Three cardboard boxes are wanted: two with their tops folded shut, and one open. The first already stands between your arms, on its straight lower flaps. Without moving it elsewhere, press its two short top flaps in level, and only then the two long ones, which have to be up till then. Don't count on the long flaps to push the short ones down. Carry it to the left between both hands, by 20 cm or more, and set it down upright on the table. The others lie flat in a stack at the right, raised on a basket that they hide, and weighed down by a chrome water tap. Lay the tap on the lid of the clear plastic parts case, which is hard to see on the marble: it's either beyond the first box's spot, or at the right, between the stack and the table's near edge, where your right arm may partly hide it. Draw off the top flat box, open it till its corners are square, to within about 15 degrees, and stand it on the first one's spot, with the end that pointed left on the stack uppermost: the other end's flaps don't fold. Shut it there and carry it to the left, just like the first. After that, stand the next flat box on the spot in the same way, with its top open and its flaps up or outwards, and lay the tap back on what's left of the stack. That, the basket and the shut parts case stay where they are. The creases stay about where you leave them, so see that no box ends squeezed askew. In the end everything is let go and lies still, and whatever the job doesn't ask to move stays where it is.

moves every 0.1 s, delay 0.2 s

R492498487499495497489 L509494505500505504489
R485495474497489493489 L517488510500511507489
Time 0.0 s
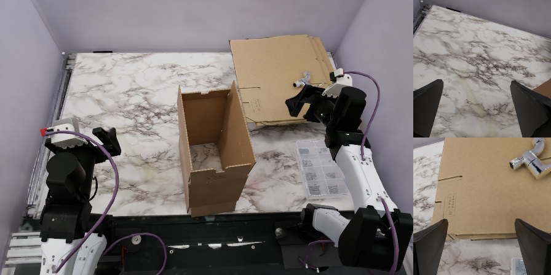C560 R579684389481534592595532508089 L434671352490511599596474512089

R481493467497486491492 L522484513501514510492
R476484463500483490489 L525475515502516511489
R475477463502482490489 L528468515505517511490
R475470463503482489492 L530463515506518510493
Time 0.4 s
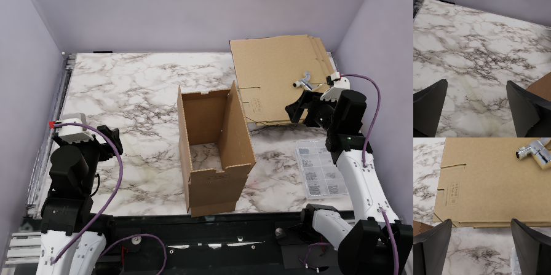C560 R577684383477538589595528513077 L437674354497517599598480507077

R475464464504482489488 L531464516506519510489
R475463464505482489489 L532465517506520511489
R479469467504485490492 L530466515506519510492
R480471466503486490489 L531467515505520510489
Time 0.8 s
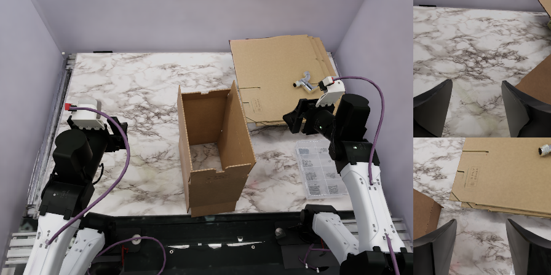C560 R570677372467539586594518528062 L445669359511520597599488491062

R481470465503486489489 L531466514505520510489
R485471469504488490492 L528468512505518509492
R487469469505490489488 L530470512504519509489
R489469468505491488489 L531473511503520510489
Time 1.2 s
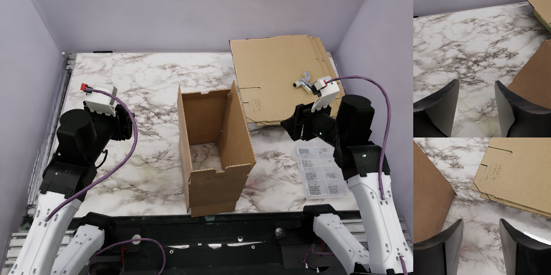C560 R563669362456540581589510544048 L453664364525523594597497475048

R491471473504493489492 L527476509503518509492
R492468473506494489489 L528476509502518509489
R494471474505495488489 L528478508501518510489
R494474477505495489492 L526476507502517509492
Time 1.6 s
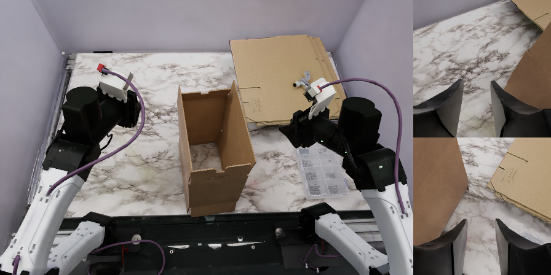C560 R557660353449539577583500556035 L460659370537527589592504460035

R494471478506496490490 L527475508503517509490
R494472481505497490491 L526479508502517509491
R494476485504498491493 L523481506501515507494
R492476485505498493493 L525482506501515507493
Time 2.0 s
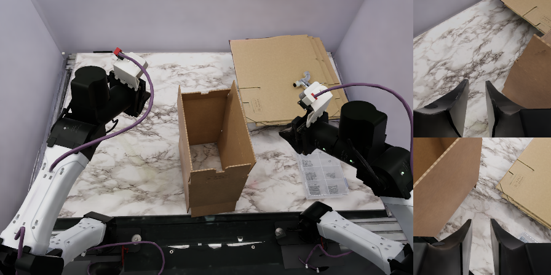C560 R551652342442541570573488567018 L468654375548533581584511446018

R491479484505500494493 L526484504501516508494
R494482487504501496495 L522485501502514506495
R490483487504500498500 L524488501502514507500
R489488489503502498500 L525491500501514507500
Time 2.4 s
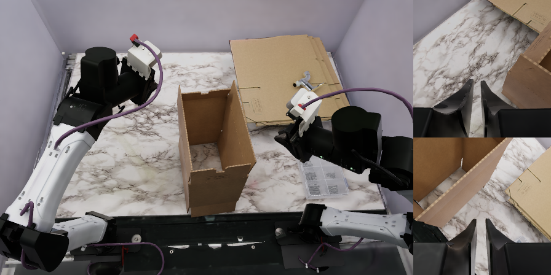C560 R544647334436543564562480576012 L473651379554537575577515438012

R482487481503497498500 L530489502502515507500
R475489477503494498495 L533492503502516507495
R475493479503495498495 L533496501501515507495
R475495478503495498500 L535496500501516507500
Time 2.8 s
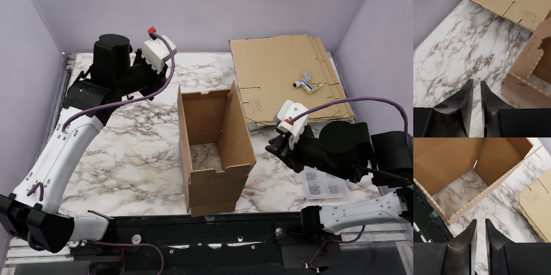C560 R538645327432544558554476581010 L480651381560541569568519429010

R482493484502496500500 L528494498501513506500
R480493484502496501496 L527494500502513505496
R477494483502495501500 L526495501502512505500
R470496477502492500500 L530495503502513505500
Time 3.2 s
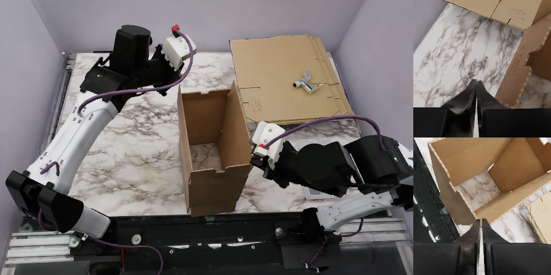C560 R528647318429548551542471586002 L489652383565547560558522421002

R473493480501493502500 L526496501501512504500
R472494484501494503500 L525498503501512504500
R474495487500494504500 L522498504501511503500
R474496487500493504500 L522497505501510502500
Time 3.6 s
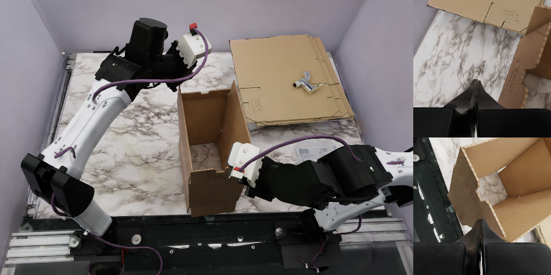C560 R521651312428552546533467588000 L497653386567551554549524416000

R477498488500494503500 L519497502501509502500
R480503490501495501500 L517496501501508501500
R483506492501496499500 L515493501502507500500
R485508493502496499500 L515491502502507500500
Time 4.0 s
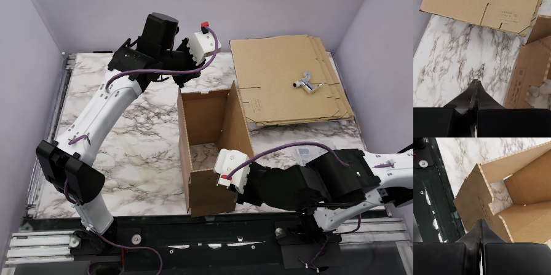C560 R514651309425551543529467590000 L502656390568554549543524413000

R487507494501497499500 L514492501502506500500
R489506495501497499500 L514493501502506500500
R490505495 L513494499502506499500
R490505496501498499500 L512493499502506499500
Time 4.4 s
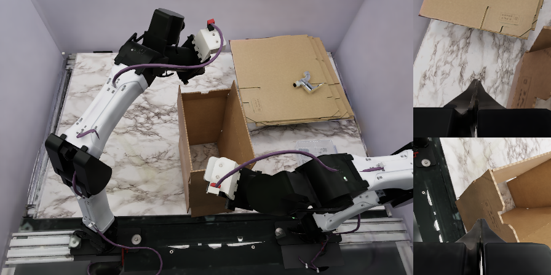C560 R511654307426552541526466590000 L504656392569555548541525412000

R490506496 L512492500502506499500
R492503497 L511490498502505499500
R494501497 L509491496502505499500
R496499498 L507492493502504499500
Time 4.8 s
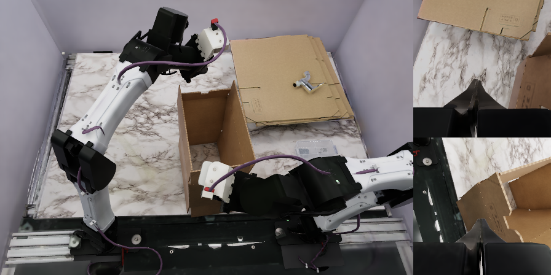C560 R509656307426554541524465590000 L506656394569555546539525412000

R496499498 L506491493502504499500
R496499498 L506491494502504499500
R496499498 L506491494502504499500
R497499498 L505492495502504498500
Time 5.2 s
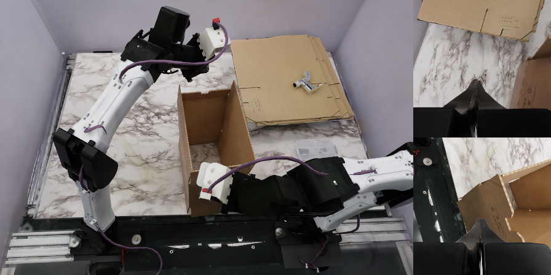C560 R509656307426554541524465590000 L507656394570555546539525411000

R498500499 L504494496501503499500
L501497498
L500497499
hold
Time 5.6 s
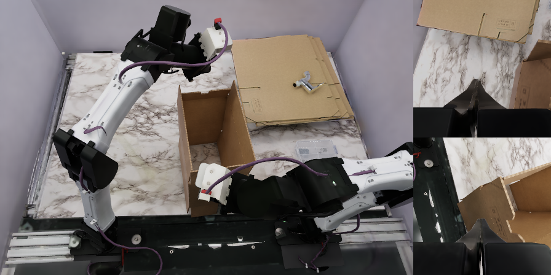C560 R508656306425553540524465590000 L508655393572554544536526410000

hold
hold
R497501505500498500500 L499506488497498505500
R494501511500496500500 L498512475494496510500
R494503517500496499500 L500512466493496512500
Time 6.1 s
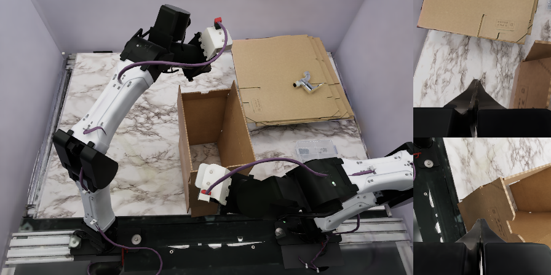C560 R508656306425553540523464591000 L508654392572554544535526410000

R495502522500497500500 L500508463494496513500
R496500521500493499500 L496503464496495512500
R496499520500490498500 L494500465498493511500
R496499523501487497500 L493504466498493511500
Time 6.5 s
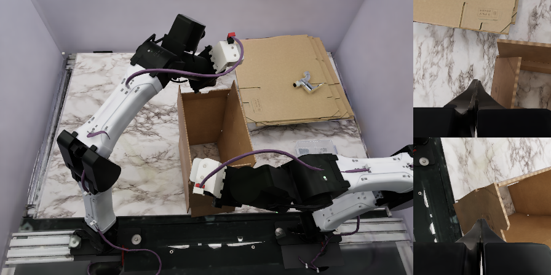C560 R506659311426555539520463591000 L512659383567564538530524408000

R494501525501486497500 L492506467497493511500
R495506525501487496500 L491512473497494511500
R495512523501488495500 L491518479496494512500
R495518517501489495500 L491522485496494511500
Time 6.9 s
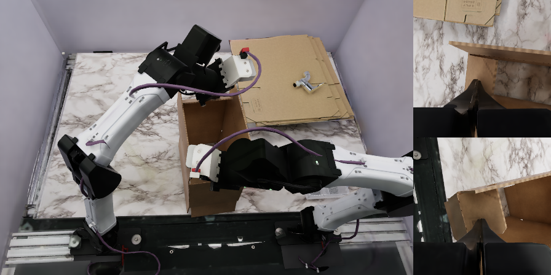C560 R505660320426558533512462592000 L515660373560571537528525407000

R495520513501490495500 L491522489496495510500
R499521508500492494500 L490525490494495510500
R503521505498493494500 L489527490493495510500
R513495503493500498500 L485501489493492503500
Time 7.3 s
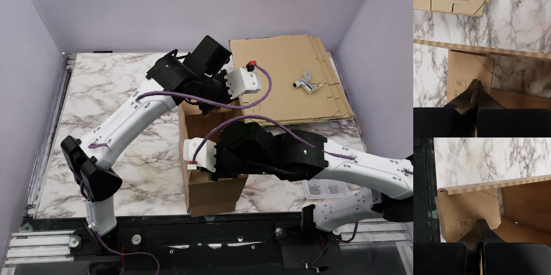C560 R505667326428563528501461592000 L515664367553577535526525406000

R522471502489505502500 L482476487493490497500
R529449505486510509500 L475454489496487487500
R533435506485512515500 L471440490499486480500
R539443507483512517500 L462448487499486477500
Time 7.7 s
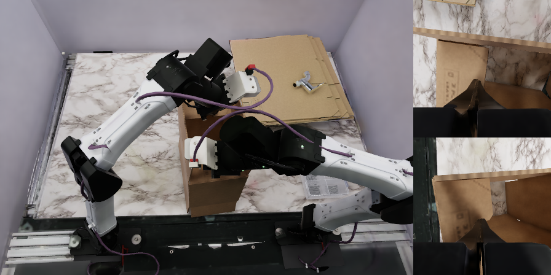C560 R507666328429566525500465594000 L513662364552579533528521406000

R543449505482510518500 L455449486499486475500
R546462505484508518500 L454463484500488476500
R545470504486506517500 L458474487501489477500
R539479501489503515500 L467487491501492482500
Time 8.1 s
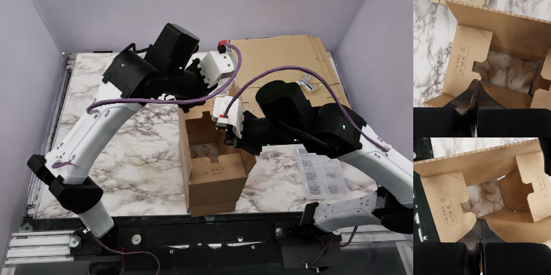C560 R519649335423557529521480596000 L500644359564565541544513411000

R534490504491504513500 L473496497501492484500
R530500509492505512500 L475501501502491485500
R527507513493507510500 L475507503502490486500
R516516514496508509500 L483515505502490488500
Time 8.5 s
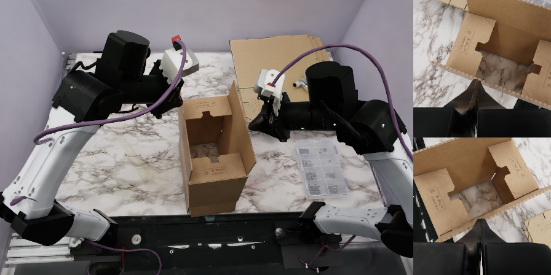C560 R531644340420549534534490594000 L489642355569555547552507415000

R503523511498508508500 L494520508503490490500
R497522508499507507500 L501522510503492492500
R485511503500506506500 L513520513501492495500
R474501500501504505500 L522515514501492497500
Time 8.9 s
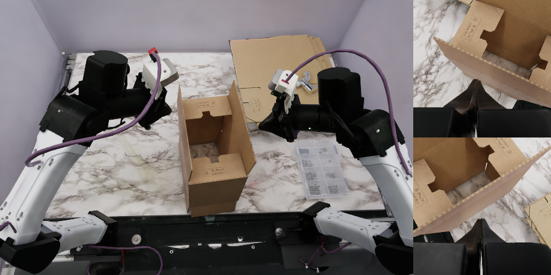C560 R537654346422548540545498589000 L483649353569550552559502419000

R463495494501498504500 L531508513502494497500
R461493494500495503500 L533509515501494498500
R462496498500493503500 L530512517501494498500
R462498498501491504500 L529515517501494498500
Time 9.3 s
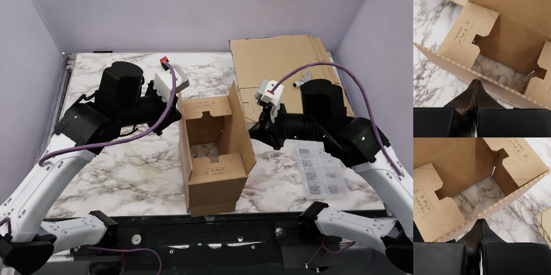C560 R529657342420546538542498591000 L491653353570549552559501419000

R467501498501492505500 L524517514502495498500
R472505497502492505500 L520519513502495498500
R481507496501493505500 L514520511501495498500
R485511497501494503500 L510520511501495498500
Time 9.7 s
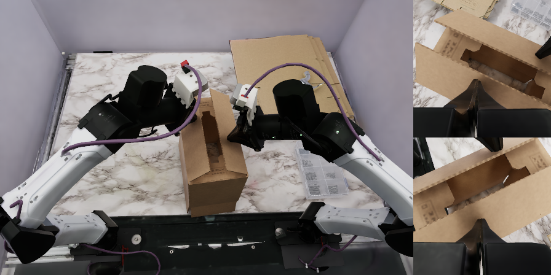C560 R517661341417548528532499595000 L500658355570549551558501419000

R490516494498493501500 L506524507499496500500
R493520491497492499500 L503528503497496502500
R502496489497490499514 L494505499495496502500
R510475487496488499507 L487482496494495501500
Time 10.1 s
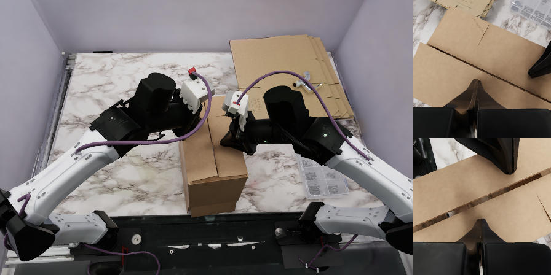C560 R515666341416547526529499596000 L503663355570550550558500419000

R518471492497485501520 L480473494493493497500
R522470499500483505512 L476474492492491493500
R527483501501483505529 L470493488489490493500
R526492499500481504519 L467503485486490494500
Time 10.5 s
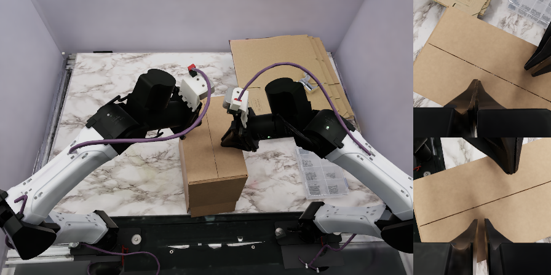C560 R517660342413547517520500598020 L501657353570551550559497420000

R525493498500481505530 L468506483486491494500
R525492498500481506519 L469511482485491495500
R525491498501482506530 L471513483485492495500
R525489499502482507519 L472512484486492495500
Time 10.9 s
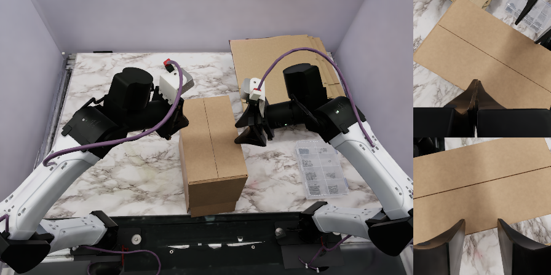C560 R525662347412546509511500599049 L493655349570550551564487425000

R521497503503483507528 L475517490489491494500
R517505507503485507516 L479523494491491494500
R506518503502488506511 L489536500495492495500
R497522500502491506500 L499539507498494496500
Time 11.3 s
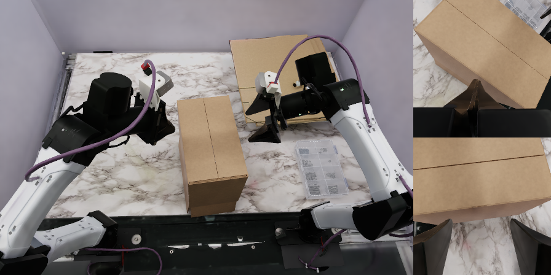C560 R534664354411545500498497600087 L484657345569552551569475432000

R493519496501493506500 L505533511501495496500
R493516494499495506500 L506526512502495497500
R494509492499495506500 L505519510503496498500
R494508490497496505500 L503517506502497499500
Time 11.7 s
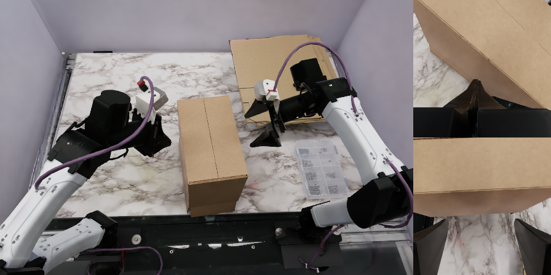C560 R534674356411545495493496600088 L483669344568554550571471435000

R494505488496496505500 L501516505502497499500
R494502488496496505500 L500515505501496499500
R495500488496496505500 L500514505501496499500
R495500488495497505500 L500512505501496500500
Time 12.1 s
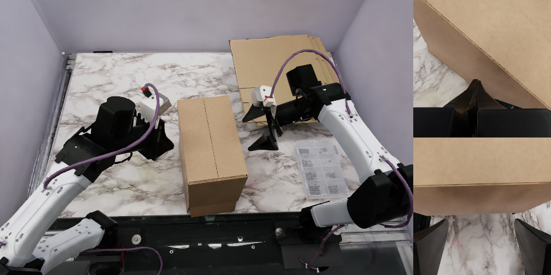C560 R534678355411545494491497600088 L484674344568554550570471435000

R495500488495497505500 L500512505501496500500
R495500488494497505500 L500513504500497500500
R495499488494497505500 L500513504500497500500
R496497489495497505500 L499510504500496499500
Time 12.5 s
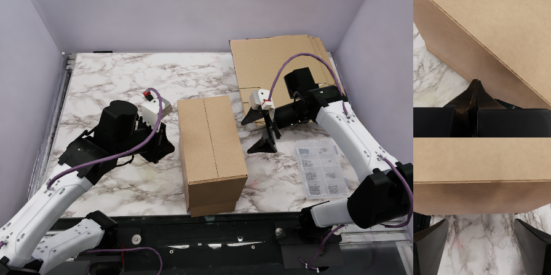C560 R534681354411545492490497599088 L484677344568554549570471435000

R496496489495497505500 L499507505501496499500
R496494490495498505500 L499505505501496499500
R496494490495498505500 L499504505501496499500
R496494490495498505500 L499504505501497499500
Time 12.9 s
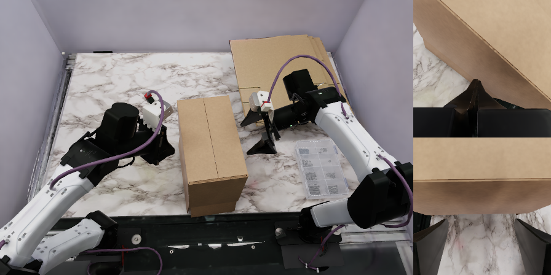C560 R533682354411545492489498599088 L484679343568555549570471435000

R497494490495498504500 L499504505501497499500
R498495492496499503500 L499504505501497500500
R499497494497499502500 L499502504
R500498496 L499500503
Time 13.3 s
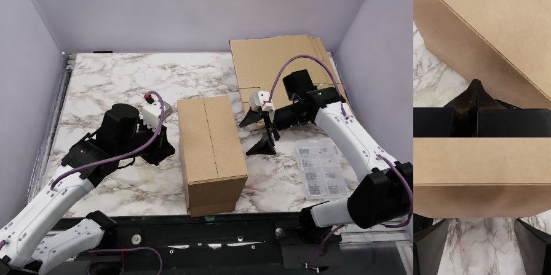C560 R533681353410542490488499599088 L484679344567555550571471436000

R500499497
hold
hold
hold
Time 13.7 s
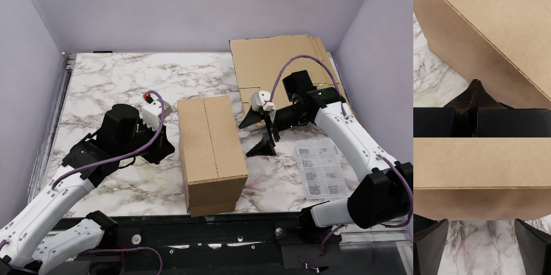C560 R532680352409540488487501599088 L484679345566554552572471437000

hold
R494499502500502499500 L506500502500500500500
R488499504500503499500 L511499505500499499500
R486499504 L514499505
R488499505502503499500 L513500505
R492501508503503498500 L510499505
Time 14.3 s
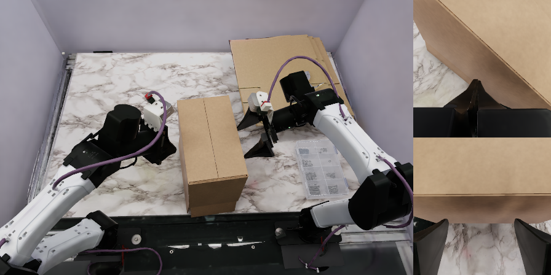C560 R530680350409540486486503599088 L486680345567554551572471437000

R494501508503503498500 L508497505501499500500
R495502509504503498500 L507498505
R495502509503503498500 L507498505
R493502508503503498500 L509496505
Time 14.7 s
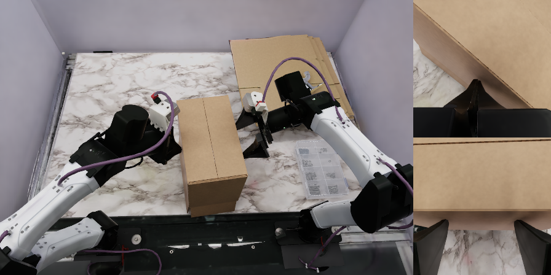C560 R527680349409539486486504599088 L489680345567554551572471437000

R491502507503503498500 L511495505
R490501505503502498500 L513494503500500499500
R489500503503500499500 L515492500499502499500
R491493502502499499500 L514484498498503498500
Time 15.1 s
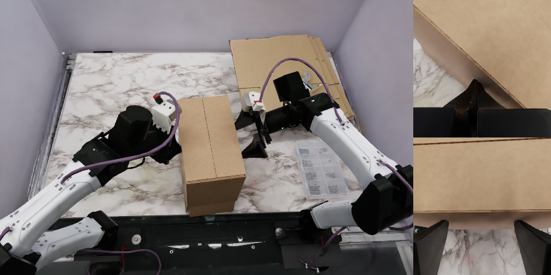C560 R526680349410541488489505599088 L489681346564555554575474439000

R492486501 L514478497497505498500
R493479501 L514470497498505496500
R493472501 L514462497500505494500
R492465504503498503500 L515454498503505492500
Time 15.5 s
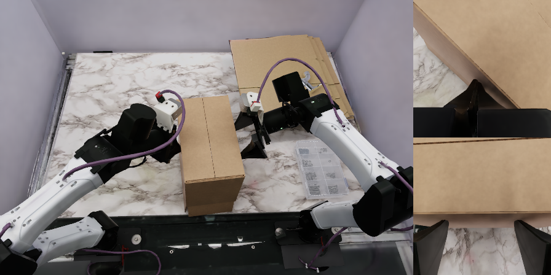C560 R526680349411544489490505599088 L489681346560561552577476441000

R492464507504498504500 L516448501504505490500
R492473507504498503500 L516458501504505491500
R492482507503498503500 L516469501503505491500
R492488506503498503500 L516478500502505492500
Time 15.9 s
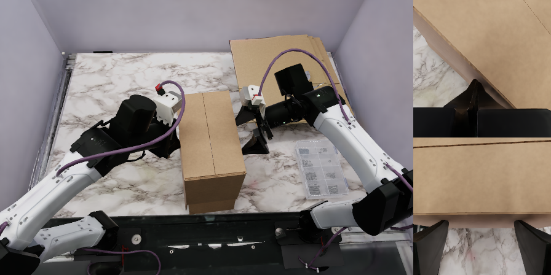C560 R526673349411544489490504599088 L489674346560560553577476441000

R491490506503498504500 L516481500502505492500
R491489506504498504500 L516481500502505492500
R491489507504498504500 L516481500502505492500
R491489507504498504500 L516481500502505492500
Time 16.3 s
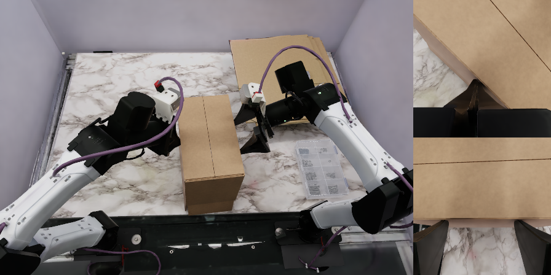C560 R526672349411544489490505599088 L489672346560560553577476441000

R491489507504498504500 L516481500502505492500
R496490505504497504500 L510483496501508492500
R502492504505497504500 L504485493501511493500
R507492505505498504500 L497485493502511492500
R511491506505500504500 L490484493503511493500
R511497509505501504500 L488492498504507495500
R509502511506502503500 L489502501504504497500
R505510509506501503500 L495516501502503499500
